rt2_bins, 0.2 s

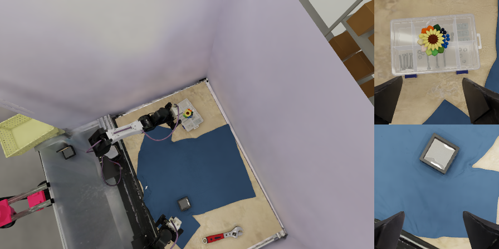R 182 -197 122, 52 29 -80, 50 -87 0, 88. L 459 357 131, 80 8 -60, 10 -99 0, 88. Camera 385 24 1313, 10 21 -97, 91 -41 0

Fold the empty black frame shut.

0 128 128 128 128 128 129 0 125 128 130 129 130 127 1
